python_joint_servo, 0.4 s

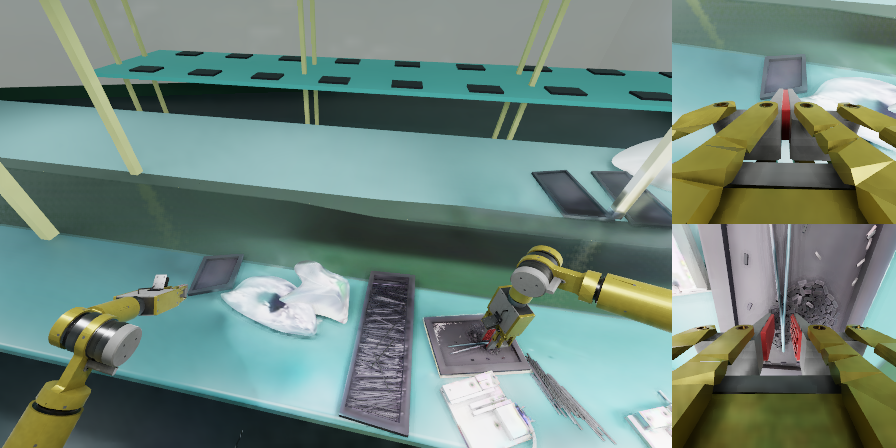R joints -53 55 -158 82 50 -74 126, 479 -447 29, 0 -1 -100, 99 14 0, 19. L joints -84 -87 110 -123 15 73 -20, 556 426 170, 73 2 -69, 1 -100 -1, 0. Torso joints 348. Base. Camera 59 1 838, 76 0 -65, 0 -100 0
right.servo_j([-0.922, 0.953, -2.752, 1.427, 0.869, -1.287, 2.199])
right.gripper.move(0.019)
left.servo_j([-1.471, -1.515, 1.921, -2.152, 0.270, 1.275, -0.343])
left.gripper.move(0.000)
torso.move(0.348)
base.move(0.000, 0.000, 0.000)

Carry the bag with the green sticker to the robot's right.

right.servo_j([-0.877, 0.916, -2.746, 1.514, 0.910, -1.362, 2.224])
right.gripper.move(0.039)
